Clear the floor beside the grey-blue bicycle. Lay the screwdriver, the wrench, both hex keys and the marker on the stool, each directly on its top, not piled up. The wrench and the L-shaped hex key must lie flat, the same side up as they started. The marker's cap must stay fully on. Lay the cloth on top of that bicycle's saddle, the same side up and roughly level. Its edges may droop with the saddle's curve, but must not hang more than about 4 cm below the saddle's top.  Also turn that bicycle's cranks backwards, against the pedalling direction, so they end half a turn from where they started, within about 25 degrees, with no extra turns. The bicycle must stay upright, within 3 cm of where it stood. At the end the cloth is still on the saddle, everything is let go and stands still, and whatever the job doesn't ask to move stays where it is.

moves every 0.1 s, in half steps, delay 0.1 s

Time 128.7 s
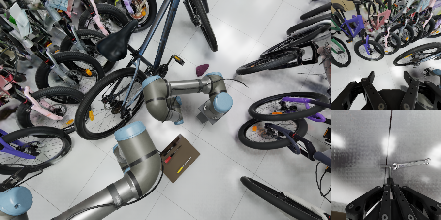C579 R509890317519598490548500588005 L352681222471588537579500562088

hold
R495496491500496500496
R481488462500484500496
R462474419502466501496
R448460372502450501496
R450446331502436501496
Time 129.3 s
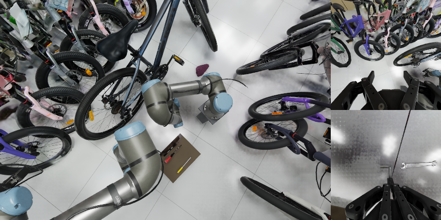C579 R505888308520598493536500593005 L352681222471588537579500562088

R463434298500428500496
R485422277499422502496
R512414268499420502496
R538412273499422502496
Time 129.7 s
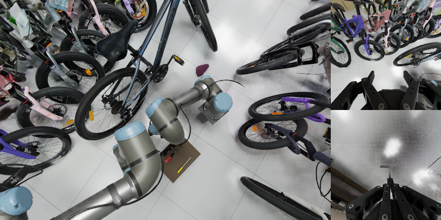C579 R500876271521598502491500600005 L352681222471588537579500562088

R561414293500428500496
R570422326500438500496
R565436368500452500496
R543458419500470500496
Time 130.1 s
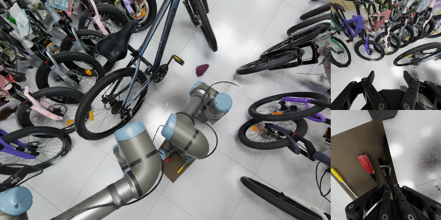C579 R511861236518598511450500586005 L352681222471588537579500562088

R518480464500488500496
R505494491
hold
hold
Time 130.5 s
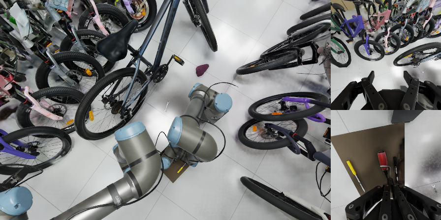C579 R515857229517598513442500581005 L352681222471588537579500562088

hold
R531516461499492502496
R596548397500474500496
R627564374500466500496
R589544420500478500496
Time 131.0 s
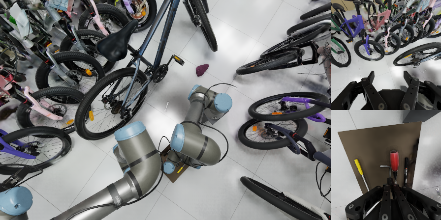C579 R524862218516598514435500576005 L352681222471588537579500562088

R527514478
hold
hold
hold
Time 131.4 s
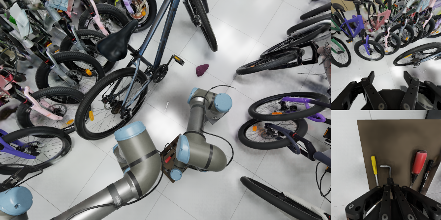C579 R532866212515598514430500572005 L352681222471588537579500562088

R499508502
R499514502
R500522500
R498522499
R500518500
R500512500
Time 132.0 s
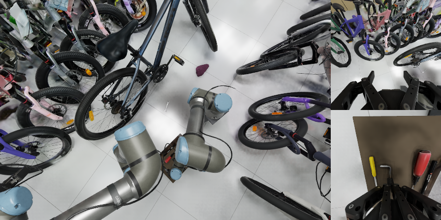C579 R531869212515598515430500572005 L352681222471588537579500562088

R500506500
R500506500
R500502497500500500516
R500502497500500500516
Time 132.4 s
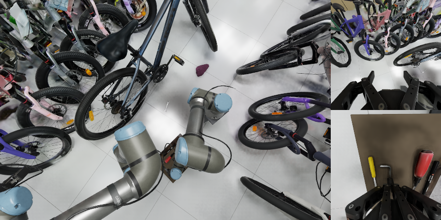C579 R531870212515598515430500572005 L352681222471588537579500562088

R500488497500500500516
R500478500
R500468500500500500514
R500466500500500500514
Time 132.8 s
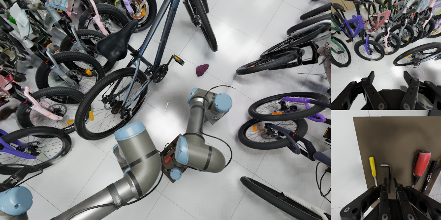C579 R531868212515598515430500572022 L352681222471588537579500562088

R500466500500500500512
R500466500
R500466500
R500466500
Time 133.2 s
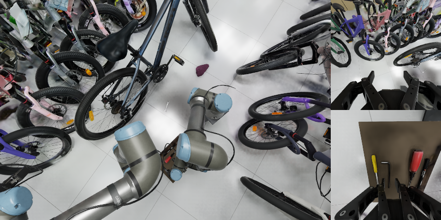C579 R531862212515598515430500572035 L352681222471588537579500562088

R500466500
R500468500
R500466500
R500466500
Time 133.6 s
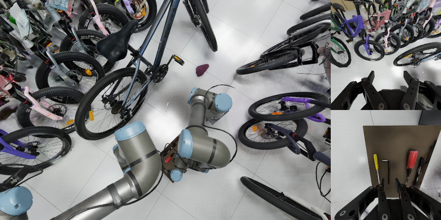C579 R531856212515598515430500572035 L352681222471588537579500562088

R500478500
R500490500
R500500500
hold
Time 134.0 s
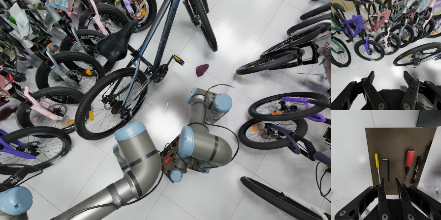C579 R531853212515598515431500572035 L352681222471588537579500562088

R493502505500504500500
R475510519500516500500
R447520542499532502500
R422532571500552503500
R402540599499568504500
R392546624500582503500
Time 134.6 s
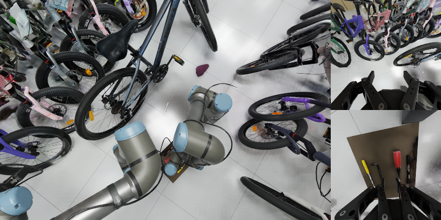C579 R521856221516598511449499586035 L352681222471588537579500562088

R390550650499592504500
R394552674500602503500
R407552696500610503500
R424550710499614502500
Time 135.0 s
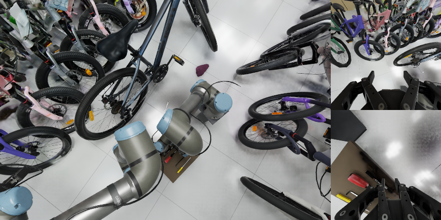C579 R501865249517599500506499600035 L352681222471588537579500562088

R445548722499618502500
R468544722497618500500
R493540719498618499500
R516534709497614498500
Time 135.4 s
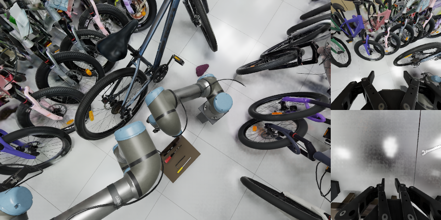C579 R491873288511599488572500569035 L352681222471588537579500562088

R534528692497608498500
R546522674496600499500
R553516649496590499500
R556512623496578499500
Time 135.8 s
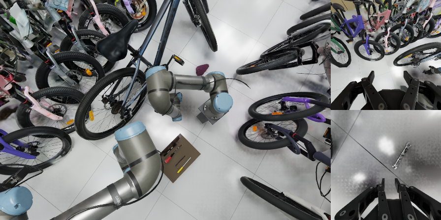C579 R497878323501598482600500509035 L352681222471588537579500562088

R553508595496562499500
R542506569497546500500
R527504539497528500500
R513502516500512500500
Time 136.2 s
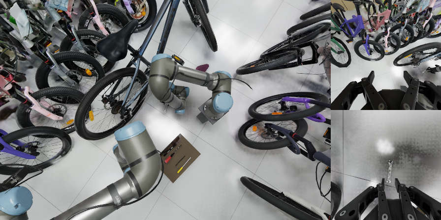C579 R505880340494598480596500471035 L352681222471588537579500562088

R505502504
hold
hold
hold
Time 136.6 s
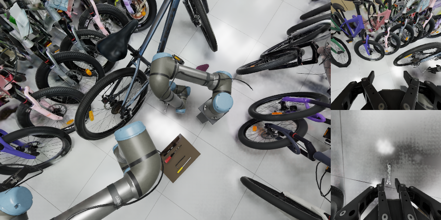C579 R506880341493598481595500468035 L352681222471588537579500562088

R501512496
R498522493
R496530489
R496530489500502500500
R497530490
